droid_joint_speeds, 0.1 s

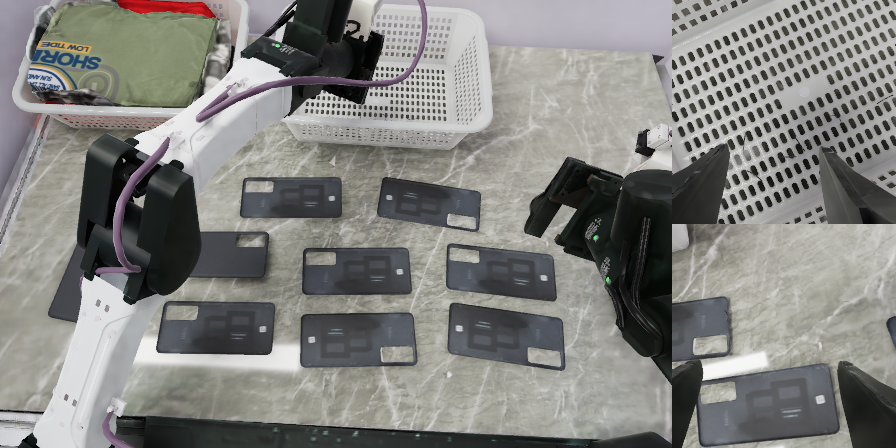R joints 10 57 34 -10 16 21, 311 -289 152, 85 -14 -50, -25 -95 -17, 86. L joints -29 144 129 -21 0 0, 579 -11 107, 71 -39 -58, -48 -88 0, 57. Camera 9 12 702, 46 0 -89, 1 -100 0

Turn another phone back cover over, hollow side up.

[0.00, 0.01, -0.02, -0.07, -0.05, -0.02, 0.00, 0.01, 0.01, 0.01, 0.01, 0.01, 0.00, 0.33]
